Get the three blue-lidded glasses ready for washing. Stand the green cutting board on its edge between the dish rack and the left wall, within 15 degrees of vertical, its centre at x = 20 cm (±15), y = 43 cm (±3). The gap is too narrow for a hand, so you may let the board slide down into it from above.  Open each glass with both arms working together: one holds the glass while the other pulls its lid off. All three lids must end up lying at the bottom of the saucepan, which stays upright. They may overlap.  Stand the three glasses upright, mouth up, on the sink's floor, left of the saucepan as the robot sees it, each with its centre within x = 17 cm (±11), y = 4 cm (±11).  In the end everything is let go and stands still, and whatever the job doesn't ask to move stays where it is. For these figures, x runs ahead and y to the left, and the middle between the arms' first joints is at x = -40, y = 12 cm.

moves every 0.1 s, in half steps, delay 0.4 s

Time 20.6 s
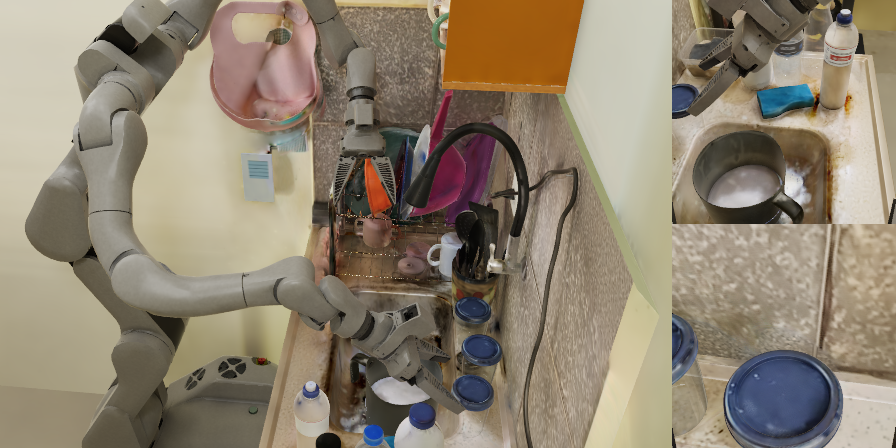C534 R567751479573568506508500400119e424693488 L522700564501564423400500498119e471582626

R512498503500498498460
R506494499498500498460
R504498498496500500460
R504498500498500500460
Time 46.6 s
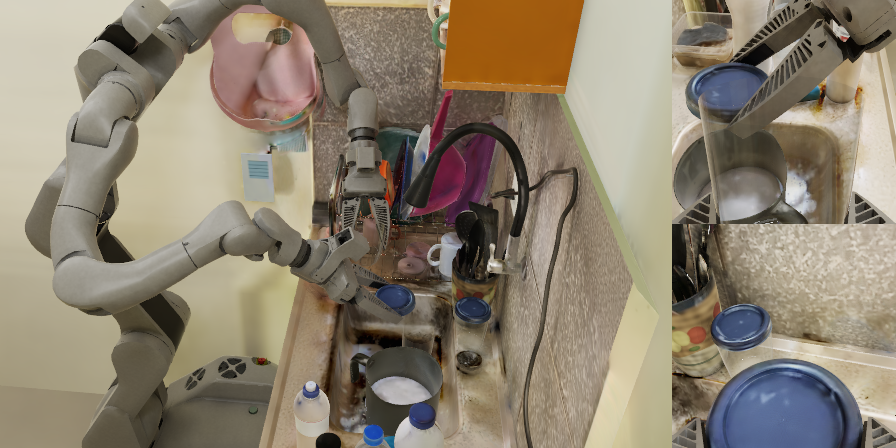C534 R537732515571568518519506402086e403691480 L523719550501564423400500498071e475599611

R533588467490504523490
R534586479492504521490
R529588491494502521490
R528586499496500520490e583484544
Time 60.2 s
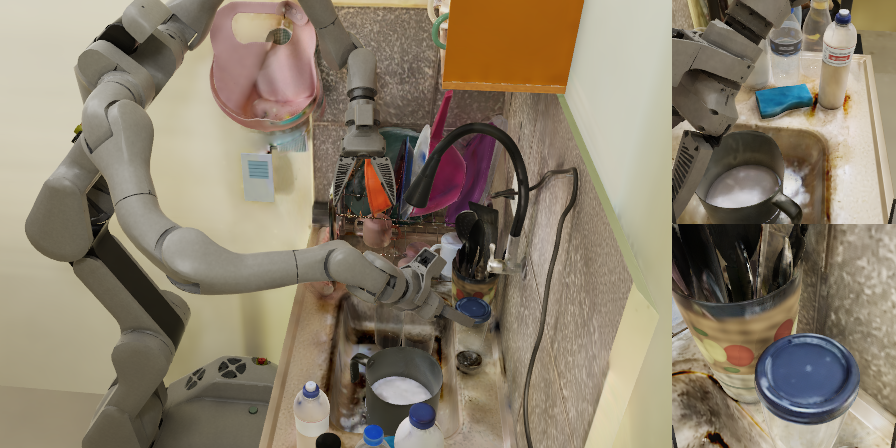C534 R571748534553568551568501427119e441683488 L522701564501564423400500499119e470585618

R502494500
R502496502
R502496502
hold
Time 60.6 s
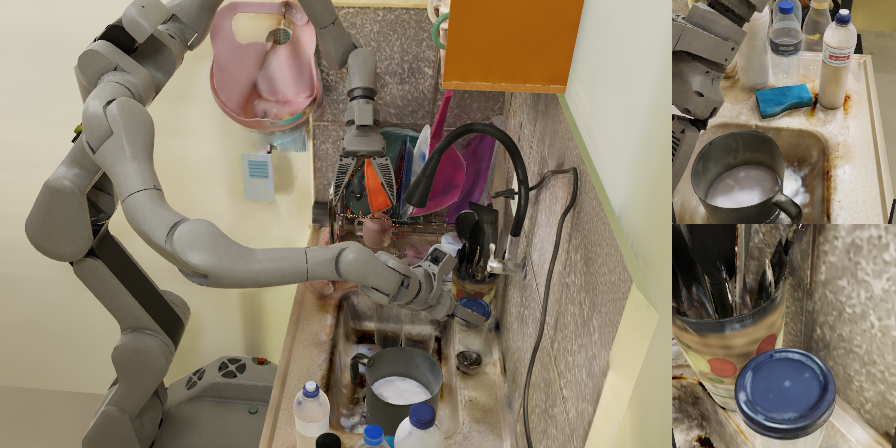C534 R575745532553567552570500429119e446680489 L522701564501564423400500499119e470585618

hold
hold
hold
R518518516
R533538531
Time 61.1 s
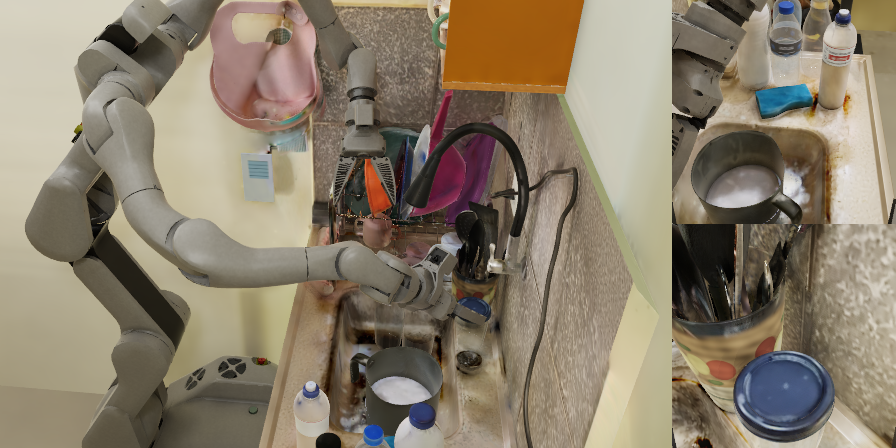C534 R575745532553567552570500429119e447680490 L522701564501564423400500499119e470585618

R544550544
R549548549
R540538544
R532528535
R518514518500500500460
R507502509500500500460
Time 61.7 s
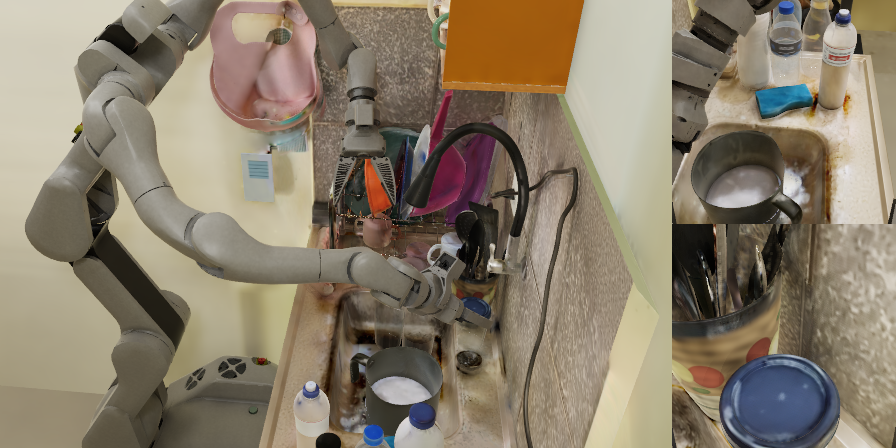C534 R581753537553567552570500429119e453681499 L522701564501564423400500499119e470585618

R500502500500500500460
R500504498500500500460
R500504498500500500460
R498504498498500500460
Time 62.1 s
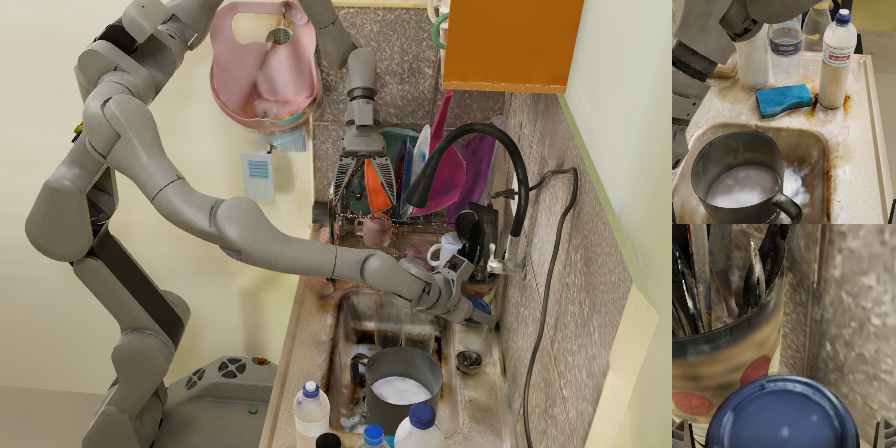C534 R586757543553567552570500429093e459680509 L522701564501564423400500499119e470585618

R498502498
hold
hold
hold
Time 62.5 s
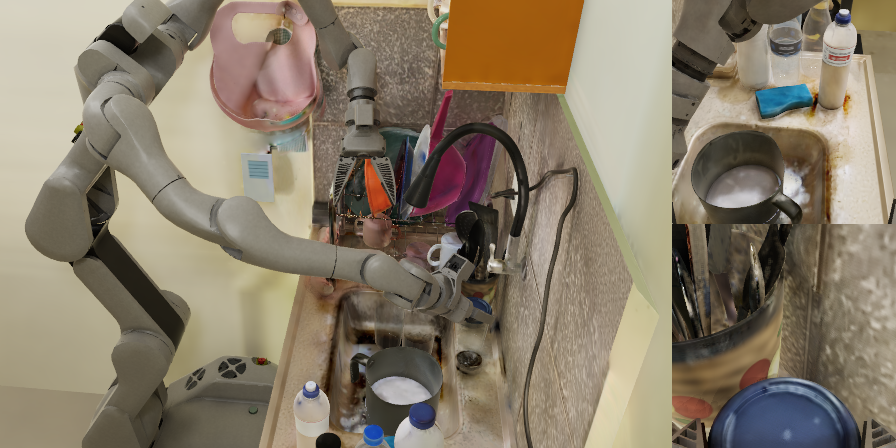C534 R587757543553567552570500429086e460680510 L522701564501564423400500499119e470585618

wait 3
R498478498
R496456496
R484430481
R471418467
R450422461506506501490
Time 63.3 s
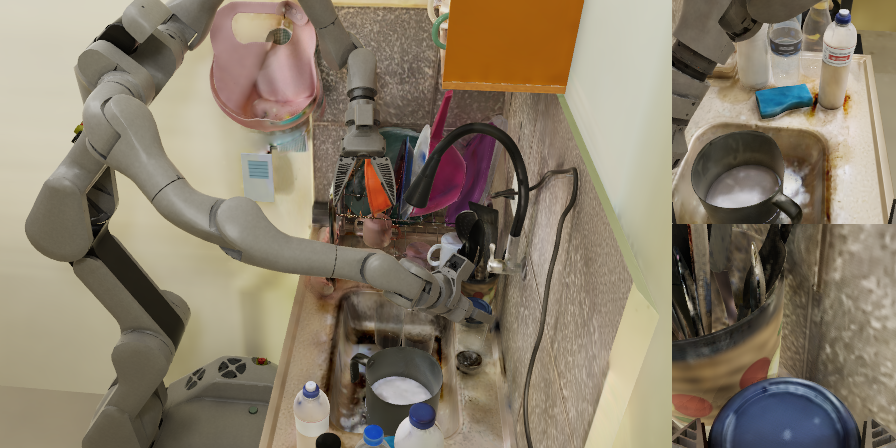C534 R586757543553567552570500429086e459680508 L522701564501564423400500499119e470585618

R436426464510508503490
R415438474515512505490
R404444481518516504490
R387456491521518508490
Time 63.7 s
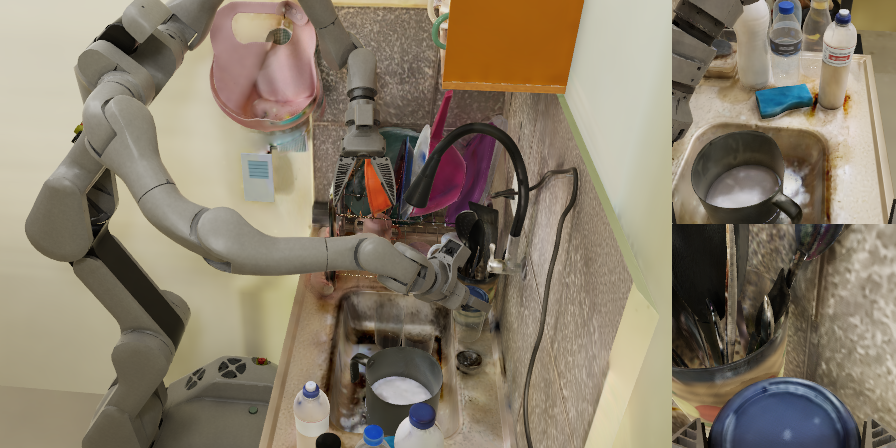C534 R582744539553567552570500429086e452679497 L522701564501564423400500499119e470585618

R379464494523520510490e381526457
R379472498521518510490e381526471
R376488508521516512490
R389486511521514510490 L501520490
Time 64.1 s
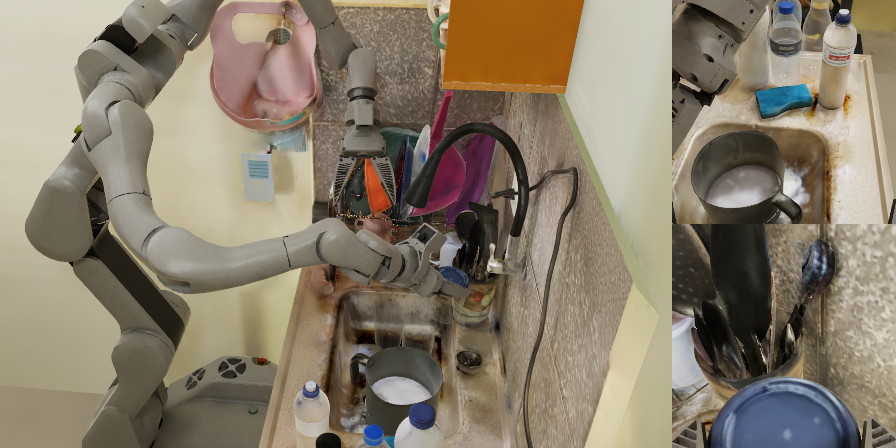C534 R567728535558561555562510423086e436681482 L522701564501564423400500499119e470585618

R398484510519514508490 L502540480
R403480517519512508490 L503556466
R406474525521508506490 L502564460
R428472543516498502490 L500558458
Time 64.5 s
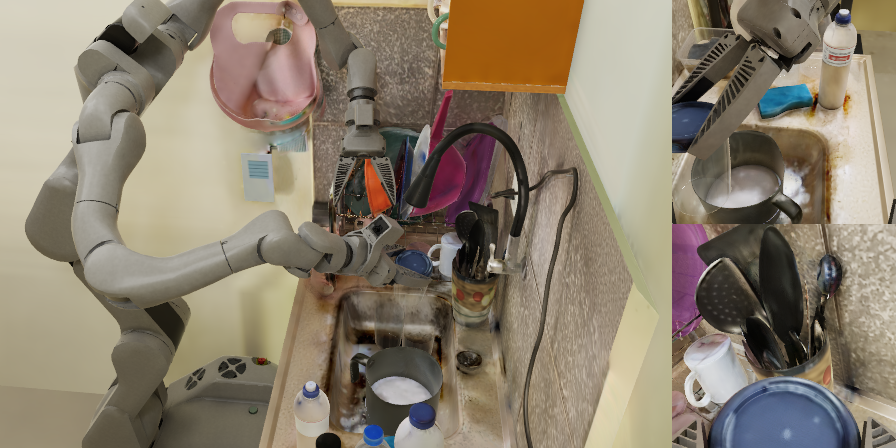C534 R547717533564554555550525417086e414684476 L522701564501564423400500499119e470586618

R448472559512492499490 L498550458
R475466557506488495490 L500540462
R491468549503488494490 L499536468
R499476530502492496490 L498520482502498500460e504508500
